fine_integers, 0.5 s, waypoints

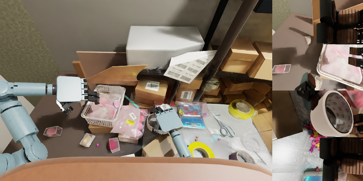R 408 -101 79, 5 12 -99, -99 14 -3, 87, tips -68 -59 116, -101 -165 116, -74 -170 114, -14 -82 62, 5 -92 53. L 427 282 248, 23 44 -87, 64 -74 -20, 103, tips -78 61 116, -100 176 110, -76 189 107, -12 82 61, 8 92 53. Base. Camera 61 2 757, 66 1 -75, 1 -100 -1
40803,-10071,7880,-19854,22759,919,8738,-6821,-5898,11593,-10108,-16484,11628,-7365,-17035,11431,-1412,-8164,6187,540,-9173,5272,42703,28235,24831,-25848,-8900,-5352,10328,-7774,6081,11618,-9960,17610,11044,-7573,18948,10674,-1205,8225,6085,825,9167,5277,0,0,0

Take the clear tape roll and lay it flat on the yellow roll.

36312,-10524,18973,-19880,22054,6400,3542,-6859,-5910,11598,-10119,-16504,11622,-7374,-17054,11428,-1412,-8157,6169,540,-9173,5271,40601,19860,27915,-27748,-4261,-11189,10362,-7758,6095,11609,-9943,17576,11057,-7565,18930,10683,-1205,8234,6105,825,9166,5277,0,0,0
